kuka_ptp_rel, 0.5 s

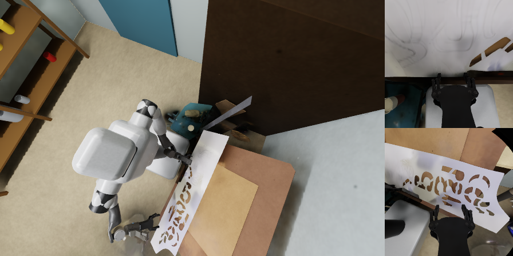R joints -30 8 51 -97 -6 7 71, 248 -434 351, 74 30 -60, 36 -93 -2, 72. L joints 12 8 48 -76 -31 9 42, 291 42 161, 64 0 -77, -4 -100 -3, 71. Camera 295 114 1492, -7 16 -99, 92 38 0

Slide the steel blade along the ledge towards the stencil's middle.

R: GRIP(72.4)
L: PTP_REL {A1 -1.40, A2 0.09, A3 2.46, A4 0.74, A5 -1.83, A6 -0.93, A7 1.70}
L: GRIP(72.4)
